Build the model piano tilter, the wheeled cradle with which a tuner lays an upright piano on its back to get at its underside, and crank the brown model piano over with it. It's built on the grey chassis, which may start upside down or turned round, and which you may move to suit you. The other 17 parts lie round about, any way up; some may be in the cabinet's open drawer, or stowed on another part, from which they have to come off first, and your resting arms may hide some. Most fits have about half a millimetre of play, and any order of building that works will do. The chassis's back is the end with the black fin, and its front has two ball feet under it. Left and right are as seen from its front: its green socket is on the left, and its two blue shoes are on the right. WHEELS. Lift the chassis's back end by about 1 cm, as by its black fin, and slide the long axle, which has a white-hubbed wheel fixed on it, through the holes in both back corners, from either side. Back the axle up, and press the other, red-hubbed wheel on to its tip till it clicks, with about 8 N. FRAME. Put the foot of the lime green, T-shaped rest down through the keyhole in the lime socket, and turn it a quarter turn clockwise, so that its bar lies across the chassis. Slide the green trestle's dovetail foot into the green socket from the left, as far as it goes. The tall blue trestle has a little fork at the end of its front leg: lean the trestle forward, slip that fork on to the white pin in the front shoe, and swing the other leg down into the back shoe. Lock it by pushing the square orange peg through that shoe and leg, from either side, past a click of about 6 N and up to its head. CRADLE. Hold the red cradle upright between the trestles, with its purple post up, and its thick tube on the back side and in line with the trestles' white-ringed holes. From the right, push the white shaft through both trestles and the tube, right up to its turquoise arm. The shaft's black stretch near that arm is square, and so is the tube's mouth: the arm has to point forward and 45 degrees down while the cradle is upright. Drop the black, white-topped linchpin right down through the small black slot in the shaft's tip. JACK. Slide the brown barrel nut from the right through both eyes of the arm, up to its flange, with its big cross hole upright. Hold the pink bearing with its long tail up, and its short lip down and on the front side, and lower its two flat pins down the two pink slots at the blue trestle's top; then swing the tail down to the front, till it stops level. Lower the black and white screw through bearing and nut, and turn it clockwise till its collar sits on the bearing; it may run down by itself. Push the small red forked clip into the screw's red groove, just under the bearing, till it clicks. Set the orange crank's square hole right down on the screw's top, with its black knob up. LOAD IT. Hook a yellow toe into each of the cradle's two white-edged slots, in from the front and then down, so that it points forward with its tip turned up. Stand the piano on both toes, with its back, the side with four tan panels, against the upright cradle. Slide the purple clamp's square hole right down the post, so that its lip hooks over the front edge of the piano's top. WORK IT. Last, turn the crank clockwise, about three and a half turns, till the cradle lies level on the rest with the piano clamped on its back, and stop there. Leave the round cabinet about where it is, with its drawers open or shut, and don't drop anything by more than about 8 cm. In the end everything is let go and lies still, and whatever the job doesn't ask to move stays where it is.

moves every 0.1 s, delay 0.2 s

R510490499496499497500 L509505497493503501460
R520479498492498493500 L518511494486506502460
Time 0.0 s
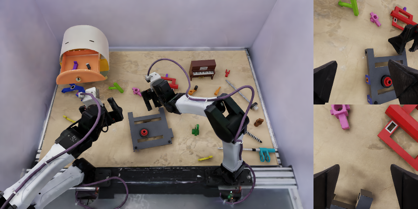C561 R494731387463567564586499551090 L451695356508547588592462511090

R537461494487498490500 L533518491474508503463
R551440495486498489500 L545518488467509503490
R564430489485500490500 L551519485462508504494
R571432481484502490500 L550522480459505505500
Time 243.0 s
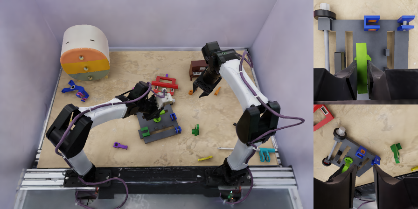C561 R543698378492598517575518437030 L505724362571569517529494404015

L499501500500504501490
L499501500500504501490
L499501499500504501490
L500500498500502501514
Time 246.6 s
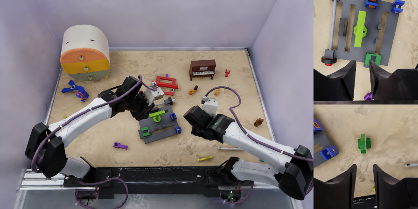C561 R544718341510581557598502481030 L489705355557578526552490415023

R498511505511496499500 L456490475490476516500
R499505506508498499500 L470495483493484512500
R499502506507499499500 L481497489495490509500
R500501505505500498500 L489498495497495506500
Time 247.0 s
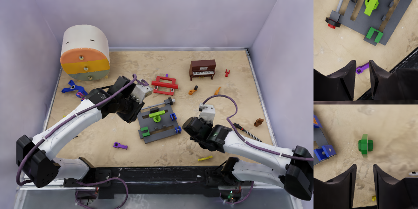C561 R543724340507576565599503486030 L476700348538587532574492433023

R502502503504500497500 L494497497498497504500
R503503502503500497500 L497496499499499503500
R503504502502500497500 L498496499
R503504502502500497500 L499497500
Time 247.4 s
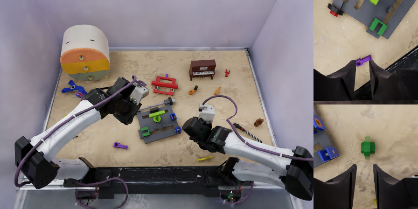C561 R543723341506573568599504487030 L473700346532589531578493438023

R502503501
R501502501 L499503499
L500503500
L501502500
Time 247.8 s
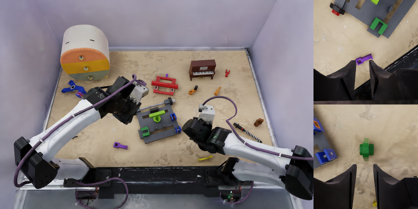C561 R543724341508572569599502487030 L472698346531590531578495438023

hold
hold
hold
hold
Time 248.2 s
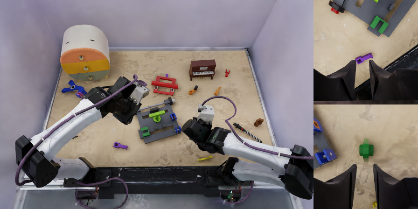C561 R543724341508571569599502487030 L472699346530590531578495438023

R502507503
R503514506499501500500
R502513506
R500513508
R497510509
R497512509500500503500
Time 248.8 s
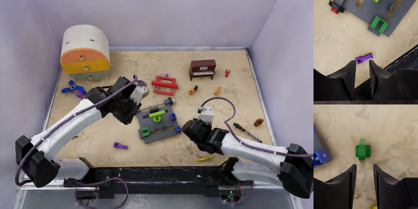C561 R545728342510572569599499487030 L472699346530590531578495438023

R497511507
R494509506499499503500
R494507506499499504500
R494508506499500504500
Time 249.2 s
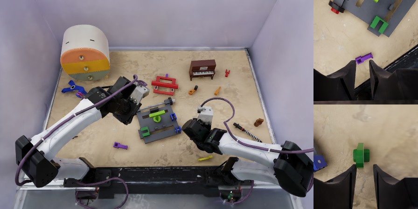C561 R546731344512571569599498486030 L472699346530590531578495438023

R496509505498500504500
R495508504498500504500
R495505503498499504500
R494502501499499504500
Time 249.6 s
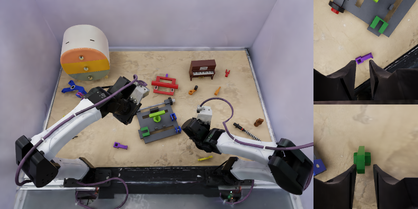C561 R545734346512571570599498485030 L472699346530590531578495438023

R495501500498499504500
R496501500498499503500
R496502499498499503500
R497501500498499503500
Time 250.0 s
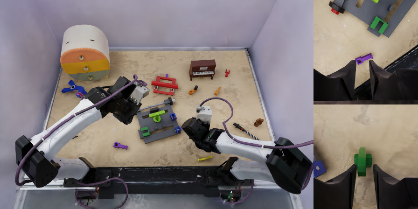C561 R545734346511571570599499486030 L473699346530590531578495438023

R498501500
hold
hold
R499499499501500500471
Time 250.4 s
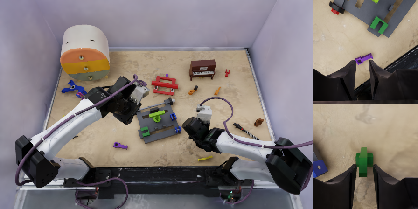C561 R544735346509573568599501486030 L473699346530590531578495438023

R500499500501501500471
R500499500501501500481
R501499500501501500492
R501499500501501500491
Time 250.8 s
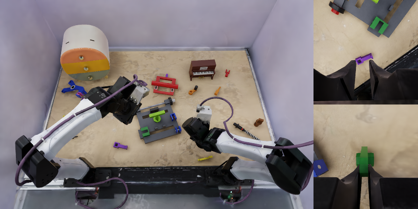C561 R544735346509573568599501487010 L473699346530590531578495438023

R501499500501501500491
R501492500 L485500500500495500500
R501486500 L471500500500490500500
R500471499501500499491 L447501499499481500500
R497457500 L426504497498473501500
R486436501501496500491 L415507493496467502500
R479424500501493500491 L414510489495465502500
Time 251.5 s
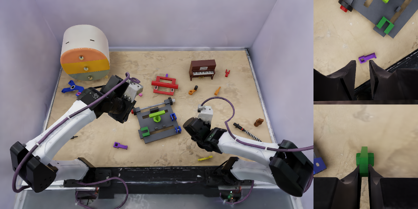C561 R545732345509573568599500486010 L465697348529588537584495447023

R463433495499488498491 L423511487494466502500
R449447490498484496491 L432513485493469501500
R435471486497482494491 L449512486493476501500
R428486487497482494491 L461512487493481501500
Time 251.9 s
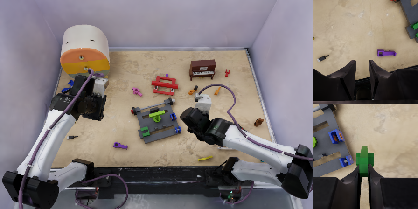C561 R534710346499571571600506495010 L439696350513588546598495482023

R424492490499485496491 L479511487494489500500
R420491493500487499491 L489511488494495500500
R416493494501489501491 L495510488495498500500
R414496495501491502491 L497510489495499500500
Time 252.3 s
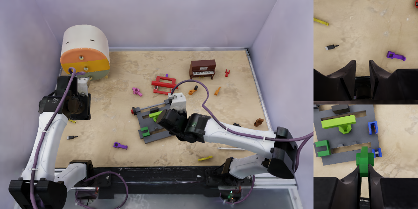C561 R512706341489574567599500515010 L427697349503588547600495502023

R418510495501492502491 L497510489495499500500
R421521496501494503491 L497510489495499500500
R441533497501496503491 L497508490495499500500
R456538499501498504491 L498505494497499500500
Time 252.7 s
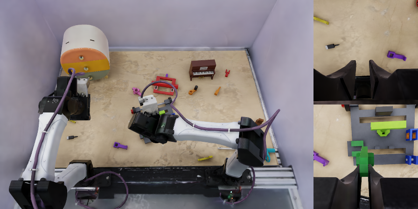C561 R487709339483575564596499527010 L427697349503589546600495503023

R473532501502499505491 L499502497
R481526502502500505491
R489522501501500504491
R491518501
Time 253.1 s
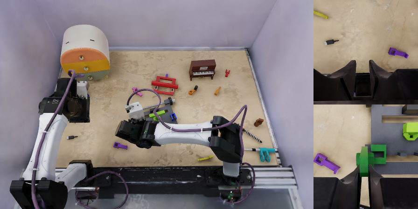C561 R476721338481575564596499529010 L426699346502590543600495504023

R492512501
R493507501
R493504500
R495504500
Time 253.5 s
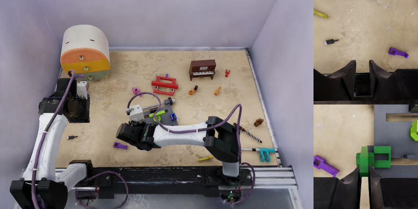C561 R475725338480574564596501529010 L426699346502590543600495504023

R497504500
R497505499
R498504499
R498503499
